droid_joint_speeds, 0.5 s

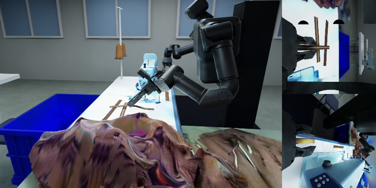R joints 55 -58 -40 -94 -25 -31 95, 194 -409 69, -10 70 -71, 99 14 0, 49. L joints 8 26 -9 -135 62 59 52, 433 165 31, 71 -2 -70, -2 -100 0, 24. Camera 266 1211 446, 10 -94 -32, -99 -10 0

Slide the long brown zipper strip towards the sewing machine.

[0.00, 0.00, 0.00, 0.00, 0.00, 0.00, 0.00, 0.55, 0.53, 0.27, -0.01, -0.41, -0.21, -0.14, -0.26, 0.90]
